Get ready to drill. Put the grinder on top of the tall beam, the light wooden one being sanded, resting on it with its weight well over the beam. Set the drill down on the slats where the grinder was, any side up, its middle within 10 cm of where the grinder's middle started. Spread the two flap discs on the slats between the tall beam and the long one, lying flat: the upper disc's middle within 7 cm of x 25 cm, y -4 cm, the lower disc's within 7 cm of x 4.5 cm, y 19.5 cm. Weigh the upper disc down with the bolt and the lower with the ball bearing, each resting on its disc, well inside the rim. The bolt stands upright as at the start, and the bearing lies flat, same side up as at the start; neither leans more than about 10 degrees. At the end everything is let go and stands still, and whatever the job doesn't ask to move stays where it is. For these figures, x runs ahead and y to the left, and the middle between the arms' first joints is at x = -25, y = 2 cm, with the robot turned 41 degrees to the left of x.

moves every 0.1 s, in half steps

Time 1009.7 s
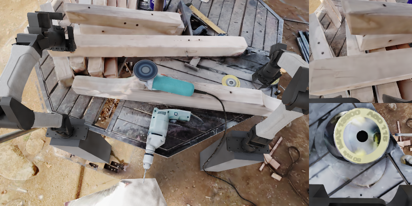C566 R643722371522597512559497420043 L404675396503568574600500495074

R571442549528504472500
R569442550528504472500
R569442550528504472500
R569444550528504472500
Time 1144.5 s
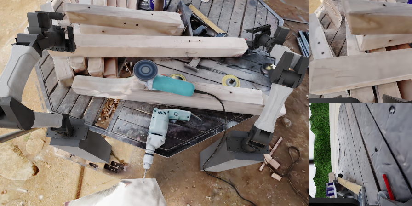C566 R639714453470539587524591467072 L403675396503568574600500495074

R493446513517496498500
R492460511515496499500
R492474511512496501500
R493484508507496501500
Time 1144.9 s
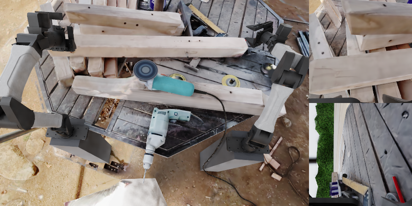C566 R639709454470535589526593472072 L403675396503568574600500495074

R492490506
R493494504
R496494505
R498496505
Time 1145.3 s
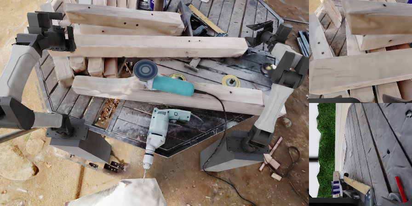C566 R639708454469534589525593473072 L403675396503568574600500495074

R500498504
hold
R499510498
R499512498
R499512498
R499512498
R499512498
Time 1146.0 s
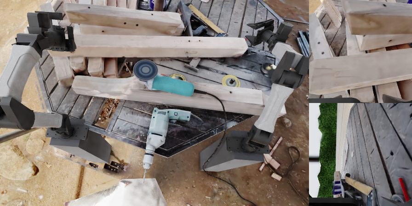C566 R639707455469533589526593475072 L403675396503568574600500495074

R502512495501496493474
R505512493502492486474
R507512487506484472484
R508510485507478462506
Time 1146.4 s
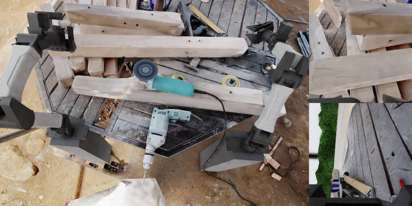C566 R639707454467532589533592479047 L403675396503568574600500495074

R512510480506474456500
R517512477506472452500
R520516474506474452500
R523522470504474451500
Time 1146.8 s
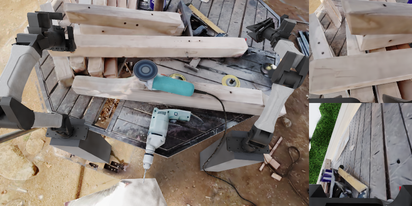C566 R639706453463534587554583490046 L403675396503568574600500495074

R522524468504474453500
R521518471506474452500
R517514473509474452500
R517512473512474453500
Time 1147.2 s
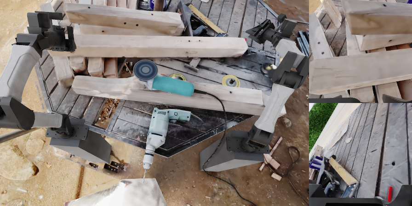C566 R641710451461538584572570502046 L403675396503568574600500495074

R516506474513474455500
R515502476515474456500
R514502475516476458500
R511500474516476458500
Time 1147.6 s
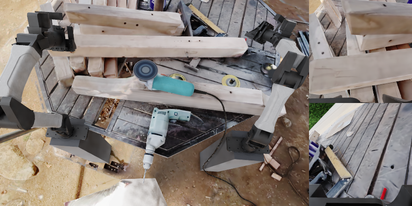C566 R642712450458540582583554516046 L403675396503568574600500495074

R510504472515476460500
R507506474515476460500
R506512472515476460500
R503514471515476460500
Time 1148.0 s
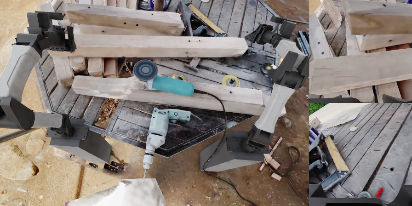C566 R642714448456541580588537529046 L403675396503568574600500495074

R502510474518474461500
R502504478520474460500
R502496486518480470500
R502494486518480470500
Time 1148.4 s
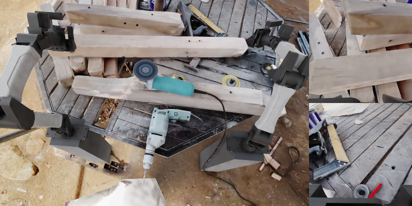C566 R642717445454543578589522540046 L403675396503568574600500495074

R500494487521480466500
R501490488517484473500
R500488491518484475500
R502486495518484475500
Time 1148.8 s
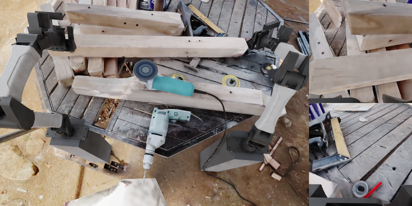C566 R643719444454543577588511547046 L403675396503568574600500495074

R501486493516486478500
R499486494512490485500
R500482496511494490500
R500482496507496492500
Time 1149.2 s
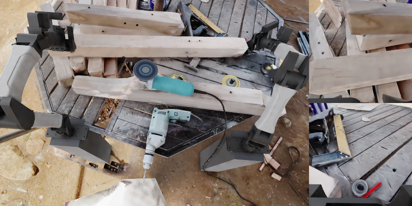C566 R643719444453543577586504551046 L403675396503568574600500495074

R500480496506496495500
R500480496506498495500
R500482496504498495500
R498490496
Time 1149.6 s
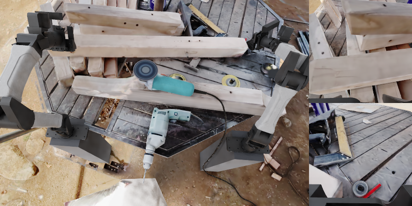C566 R643717443453542577586500552046 L403675396503568574600500495074

hold
R499506498
R499510498
R499508498
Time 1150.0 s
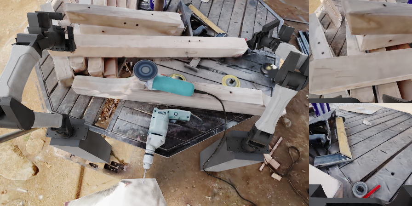C566 R643716443453542578585499552046 L403675396503568574600500495074

R499506498
R500506500
R500506500
R500506500
R500506500
R500506500
R495510507501496502500
R490514515504490503500
R484518522504486503500
R484524529505482502500
R479536529504480503500
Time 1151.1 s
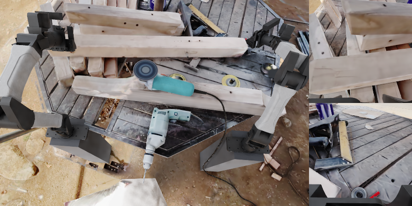C566 R642714446449538577582496556046 L403675396503568574600500495074

R475548525500478504500
R474552518498478505500
R473552514497480506500
R478546505494484505500
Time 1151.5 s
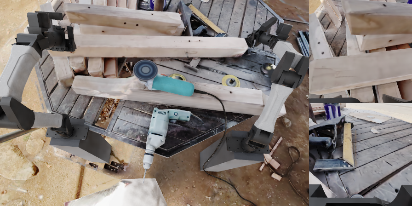C566 R640716450442535574577494563046 L403675396503568574600500495074

R482540500491490505500
R487536498491494505500
R489542497491496505500
R489548497491496505500
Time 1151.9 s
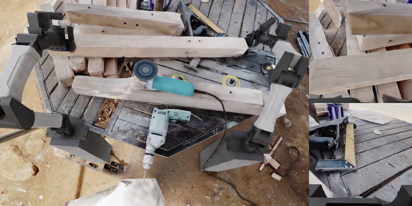C566 R639716451440534572576494565046 L403675396503568574600500495074

R492552497490498503500
R490558498490498503500
R490560498490498503500
R490560498492498502500
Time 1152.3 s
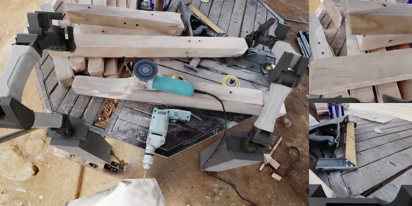C566 R638718451439534572575495566046 L403675396503568574600500495074

R493554499492498502500
R495550498494498501500
R496546500494498501500
R496544500495498503500
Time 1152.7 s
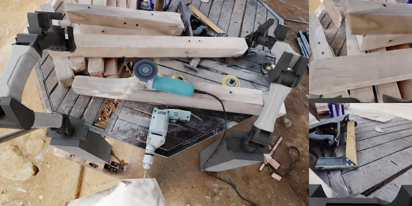C566 R638719450439535571575495566046 L403675396503568574600500495074

R496544500495500503500
R496544500495500503500
R496538500
R497524499
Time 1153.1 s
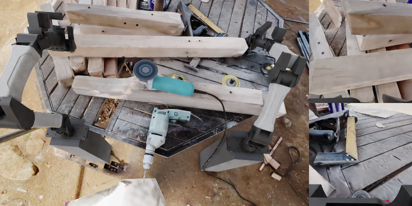C566 R638725450439536570575498566046 L403675396503568574600500495074

R498504501
hold
hold
hold
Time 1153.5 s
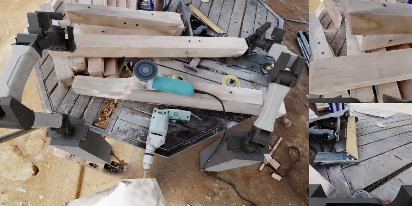C566 R637725450438536570575498567046 L403675396503568574600500495074

hold
hold
R500498500498500501476
R502498499498500501476
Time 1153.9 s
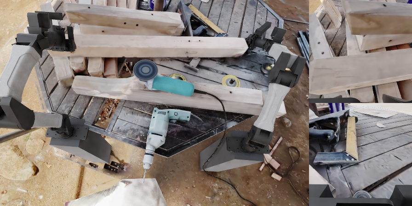C566 R637725450438535570575498567035 L403675396503568574600500495074

R502500499500500500487
R500498500500500500489
R502500499500500500489
R502498499500500500489
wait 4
R501480502502500499490
R502460504505500497490
R502462504505500497490
R502462504505500497490
R502462504505500497490
R502462504505500497490
R502462504505500497490
R502462504
R502464504
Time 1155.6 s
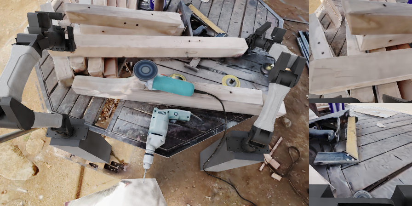C566 R637725450438536570575498567035 L403675396503568574600500495074

R503466505505500497490
R503470505505500497490
R503480505
R502492504
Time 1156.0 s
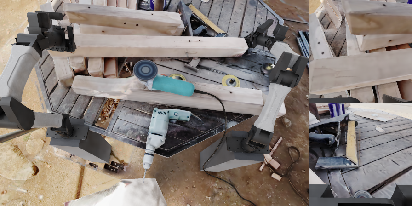C566 R637720451439534571575496566035 L403675396503568574600500495074

hold
R500508500
R500508500
R500506500
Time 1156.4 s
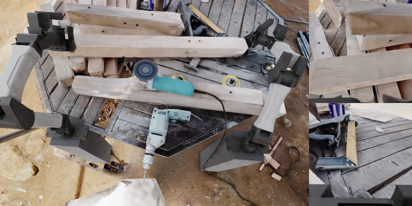C566 R638720451439535571575495566035 L403675396503568574600500495074

R500506500
R500506500
R500506500
R500506500
R500506500
R500506500
R519506490498506501490
R539506480498510501490
R558510469496516502490
R577508462497520504490
R572496474501518502490
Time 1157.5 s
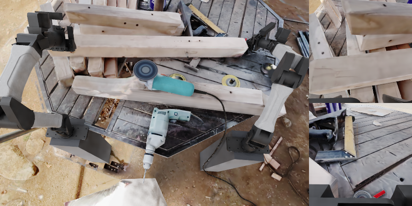C566 R643723446442537572578499563035 L403675396503568574600500495074

R553500486504516500490
R529514496504512500490
R510514497503508501490
R505510497503506501490
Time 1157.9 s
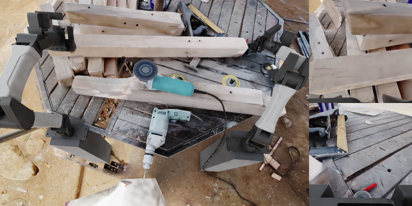C566 R649724446446536576581497559035 L403675396503568574600500495074

R492510502
R482510505
R483510502
R477510503
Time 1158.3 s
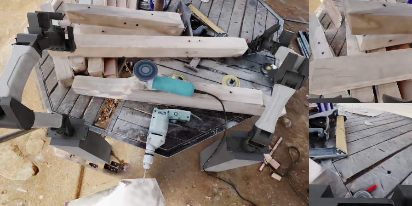C566 R648724447447536577581496558035 L403675396503568574600500495074

R474512502
R476512501
R481512499
R481512499497502504490
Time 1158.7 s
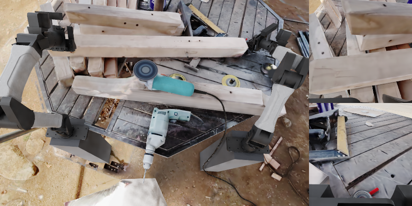C566 R645724448447536577581495558035 L403675396503568574600500495074

R481510499498502505490
R479510500498502505490
R478510500
R481510499
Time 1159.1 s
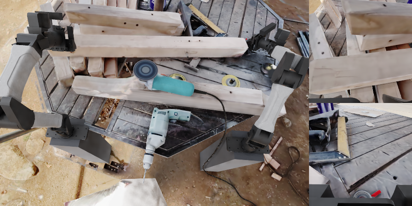C566 R643724449447536577581496558035 L403675396503568574600500495074

R487512498
R493512495
R495512496
R495512496
